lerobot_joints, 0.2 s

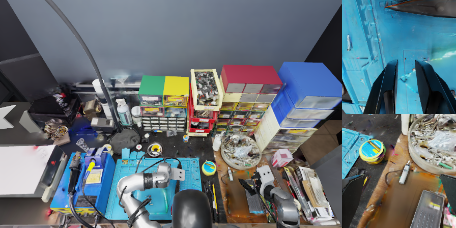R joints 12 -75 -73 -21 75 82 35, 228 -273 163, 73 35 -58, 38 -92 -7, 82. L joints -105 58 -76 -30 -25 78 -65, 259 87 54, 14 -6 -99, -99 9 -14, 18. Camera -74 66 935, 65 0 -76, 1 -100 0
{"right_j1.pos": 12.2, "right_j2.pos": -74.8, "right_j3.pos": -72.9, "right_j4.pos": -20.6, "right_j5.pos": 74.6, "right_j6.pos": 81.7, "right_j7.pos": 35.4, "right_grip.pos": 100, "left_j1.pos": -105.1, "left_j2.pos": 58.3, "left_j3.pos": -76.1, "left_j4.pos": -30.0, "left_j5.pos": -25.2, "left_j6.pos": 77.8, "left_j7.pos": -65.1, "left_grip.pos": 22}

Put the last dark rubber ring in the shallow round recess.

{"right_j1.pos": 12.2, "right_j2.pos": -74.8, "right_j3.pos": -72.9, "right_j4.pos": -20.6, "right_j5.pos": 74.6, "right_j6.pos": 81.7, "right_j7.pos": 35.4, "right_grip.pos": 100, "left_j1.pos": -104.4, "left_j2.pos": 71.8, "left_j3.pos": -75.7, "left_j4.pos": -40.8, "left_j5.pos": -29.5, "left_j6.pos": 81.4, "left_j7.pos": -69.1, "left_grip.pos": 23}
